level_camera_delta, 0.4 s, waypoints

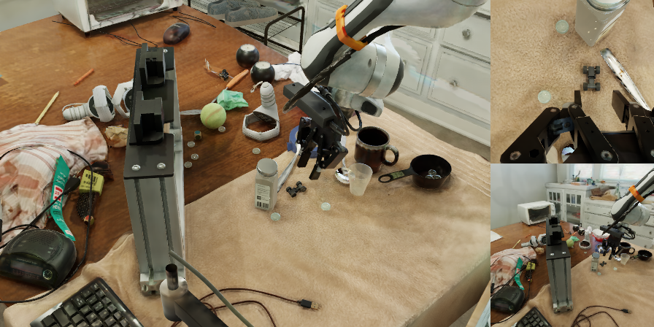R 134 823 977, -31 93 -18, -50 0 87, 39. Camera 879, 0 64 77, 100 0 0

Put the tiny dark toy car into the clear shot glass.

R489542496500499500501
